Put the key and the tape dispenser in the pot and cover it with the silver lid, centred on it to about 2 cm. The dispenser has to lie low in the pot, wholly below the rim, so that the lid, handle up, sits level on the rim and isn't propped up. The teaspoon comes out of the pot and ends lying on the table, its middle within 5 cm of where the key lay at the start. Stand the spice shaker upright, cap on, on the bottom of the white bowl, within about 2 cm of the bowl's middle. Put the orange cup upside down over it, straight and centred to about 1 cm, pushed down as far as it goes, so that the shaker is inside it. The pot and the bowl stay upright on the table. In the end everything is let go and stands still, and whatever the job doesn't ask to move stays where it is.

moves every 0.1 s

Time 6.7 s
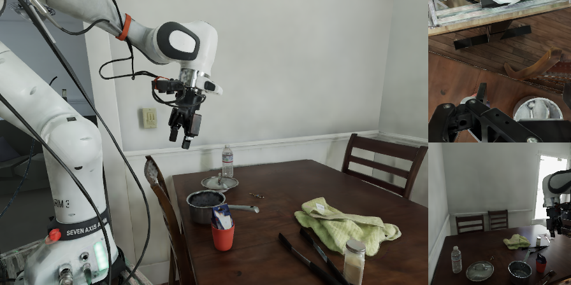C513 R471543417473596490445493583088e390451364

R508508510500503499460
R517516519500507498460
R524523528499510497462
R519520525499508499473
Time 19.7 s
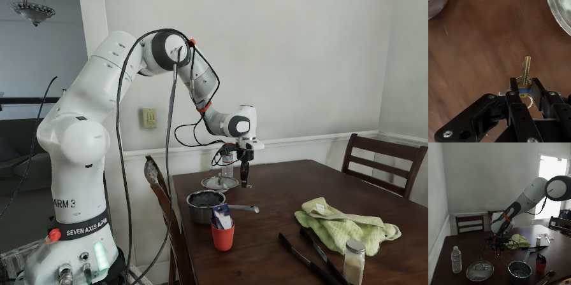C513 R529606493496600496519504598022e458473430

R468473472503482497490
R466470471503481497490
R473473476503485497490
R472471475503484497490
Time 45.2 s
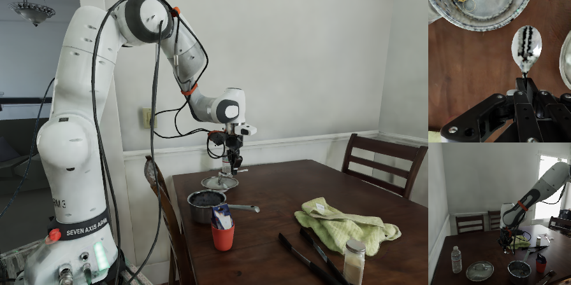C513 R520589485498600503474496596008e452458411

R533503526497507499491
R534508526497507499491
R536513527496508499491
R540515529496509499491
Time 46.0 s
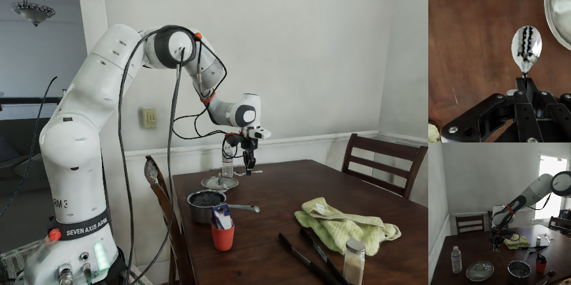C513 R536596499498600503489496599008e464473421

R525529518496507498491
R522533516496507498491
R520536514496508498491
R520539513496508498491
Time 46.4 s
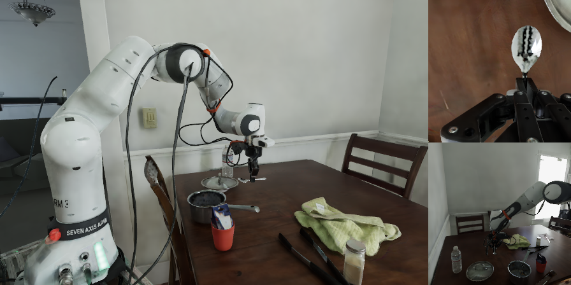C513 R541606502497600503496497600008e470482426

R517533512496507498491
R515532511497505497491
R512527509497504497491
R510524508498503497491
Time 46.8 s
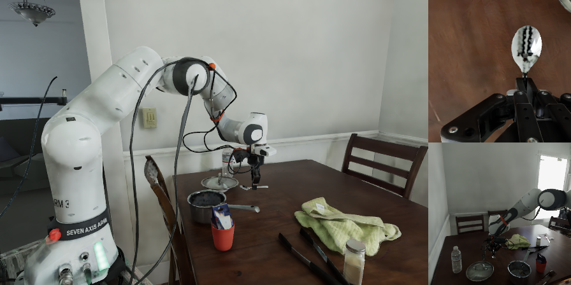C513 R544616504496600502500498600008e473490430

R509520507498502496491
R509517507498502496491
R509514507498501496491
R509512507499501495491
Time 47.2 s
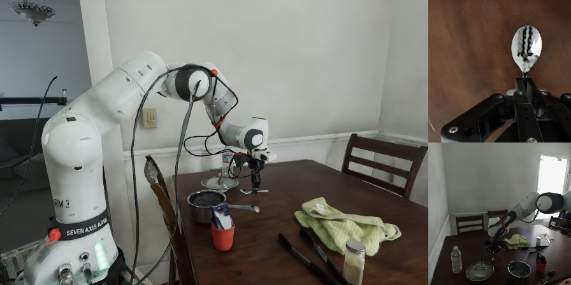C513 R544621504495600501501499600008e474494431

R509511507499501495491
R509511506499501495491
R508511506499501496491
R508509506499501496491
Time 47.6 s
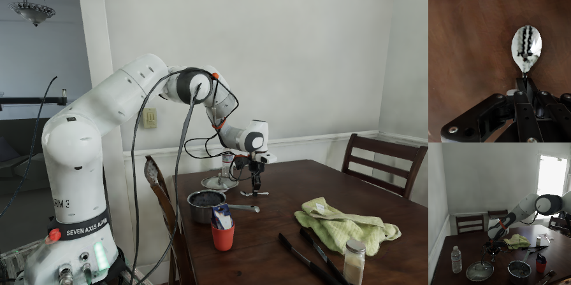C513 R544624504495600501502499600008e474496432

R508506506499501496491
R507504506499501495491
R507502506499501495491
R506501506499501495491
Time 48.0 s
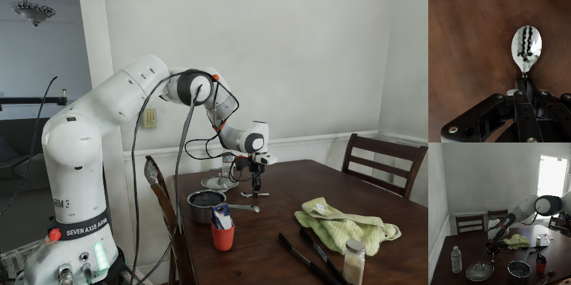C513 R545625505496600501502499600008e475497432

R506501505498501496491
R505501504498501496491
R504502503
R503502501
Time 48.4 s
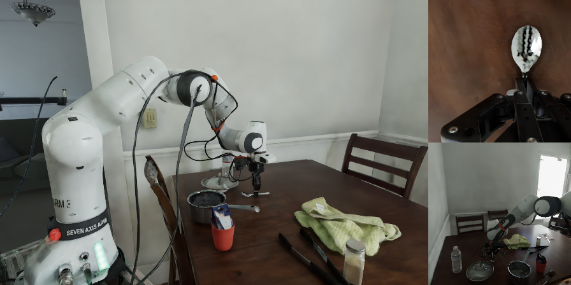C513 R546625506499600500503500600008e474498433

R502501500
hold
hold
hold
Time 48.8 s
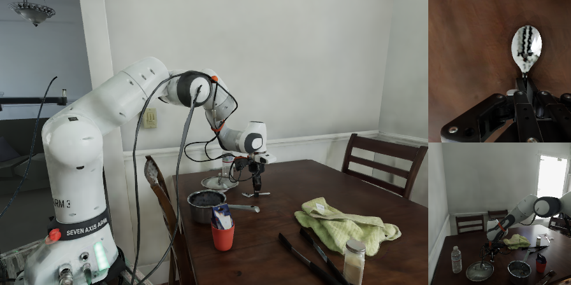C513 R546625506500600500503500600008e474498434

hold
hold
R499499500501500501540
R499498500501500501540
R498477498501500501540
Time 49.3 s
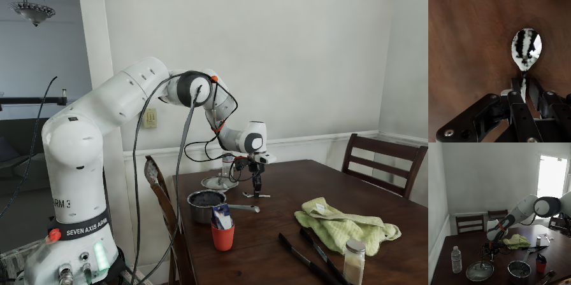C513 R547625506500600500503500600024e474498433

R497456496501501501540
R489445478503506505540
R477442459504511509540
R466451447505514512540
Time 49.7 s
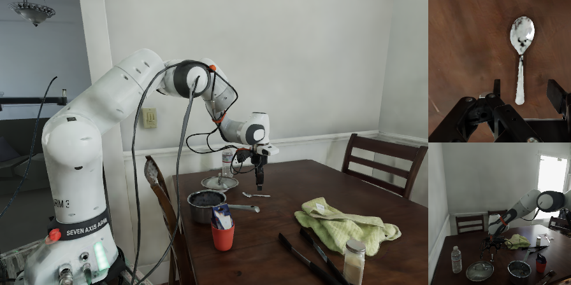C513 R549613503500600504509496600063e473490429

R461461442504514513530
R458469444505513513520
R462479460504509510510
R463480463504508509500
